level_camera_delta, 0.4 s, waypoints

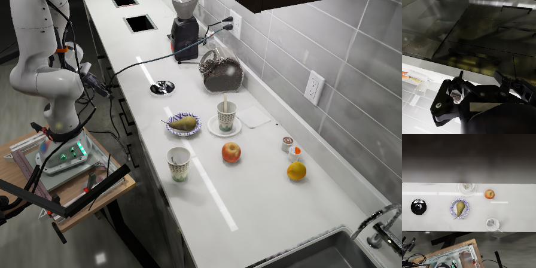R -447 891 1231, 70 71 8, -37 28 89, 88. Camera 876, 0 68 73, 100 0 0

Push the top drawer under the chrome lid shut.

done
